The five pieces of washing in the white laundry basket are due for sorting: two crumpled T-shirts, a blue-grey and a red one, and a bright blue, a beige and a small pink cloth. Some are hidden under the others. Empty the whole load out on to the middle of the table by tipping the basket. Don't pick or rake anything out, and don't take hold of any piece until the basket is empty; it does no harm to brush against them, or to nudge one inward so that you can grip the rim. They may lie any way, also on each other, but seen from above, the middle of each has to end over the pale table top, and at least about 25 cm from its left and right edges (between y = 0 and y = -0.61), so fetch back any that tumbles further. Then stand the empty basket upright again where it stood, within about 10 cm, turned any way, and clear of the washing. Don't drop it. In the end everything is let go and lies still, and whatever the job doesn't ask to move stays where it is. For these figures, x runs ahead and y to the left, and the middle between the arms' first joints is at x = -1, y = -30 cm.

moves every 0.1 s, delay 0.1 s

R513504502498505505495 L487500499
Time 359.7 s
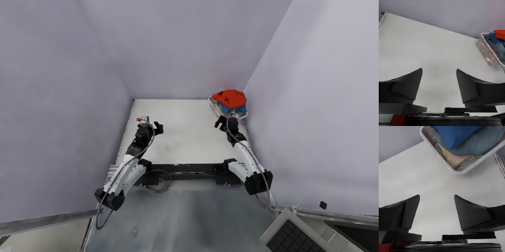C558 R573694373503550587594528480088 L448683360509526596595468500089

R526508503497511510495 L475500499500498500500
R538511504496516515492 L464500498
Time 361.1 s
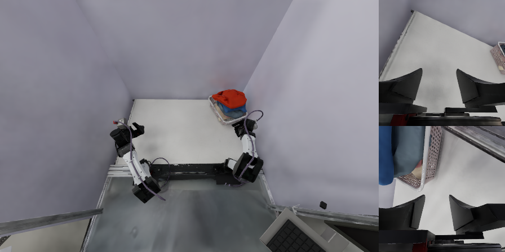C558 R607710374519570569548554431061 L412687357497531595592464515089

R518483514507508505495 L498482504506506505500
R516481514507507504495 L504481504506506506500
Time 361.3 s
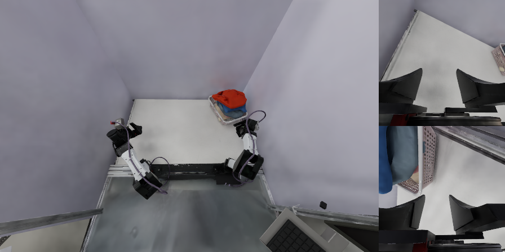C558 R609711374520571567543555428060 L409688357497533594592463516089

R518481514507508503500 L504479503507505506500
R518483513507508503500 L503480503506505506500
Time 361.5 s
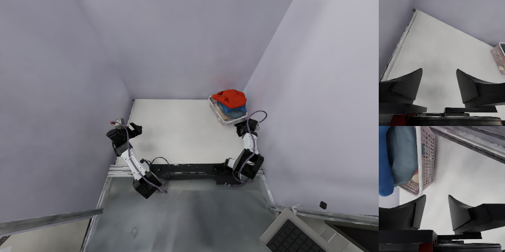C558 R611711375520571567539557427057 L409688357498532595592463514089

R517484513507507502500 L503481503506504505500
R517483513507507502500 L502482503505503505500
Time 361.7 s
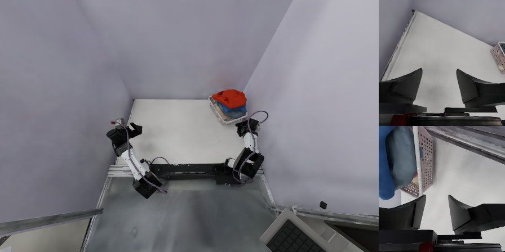C558 R612711375521572566535557426056 L409687357499531595592464513089

R517483513506506502500 L501488502504502503500
R516481513506506501500 L500494501
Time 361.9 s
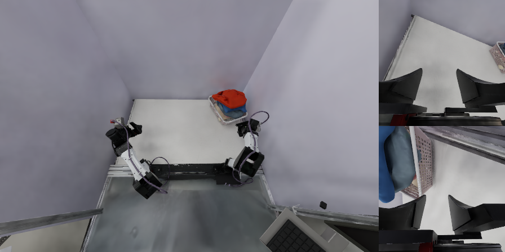C558 R613712375522572565532558425056 L410684358500528596594466510089

R513481513507504500500
R510482511506503499500
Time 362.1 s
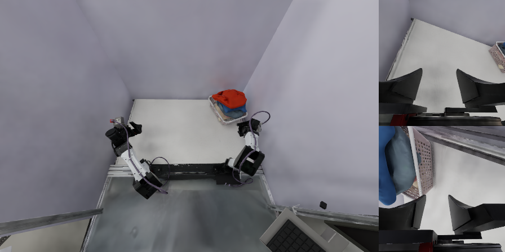C558 R615712375522573565530559425056 L410683358501527596594467508089

R509482511506502499500 L500502500
R509483510506502499500 L499502500
